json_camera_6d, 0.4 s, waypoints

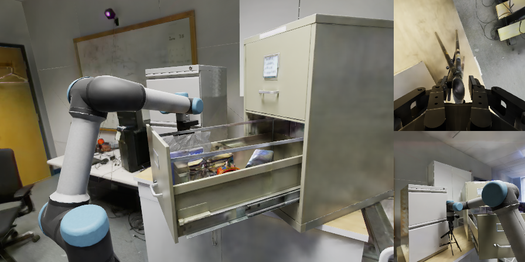R -67 89 1171, 5 97 23, -78 19 -60, 30. Camera 594, -5 -97 -23
{"arm": {"position": [-0.067, 0.089, 1.171], "rotation": [0.626, 0.150, -0.766, -0.778, 0.186, -0.600], "gripper": 0.030}}

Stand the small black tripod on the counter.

{"arm": {"position": [-0.067, 0.094, 1.172], "rotation": [0.629, 0.148, -0.763, -0.776, 0.186, -0.603], "gripper": 0.000}}
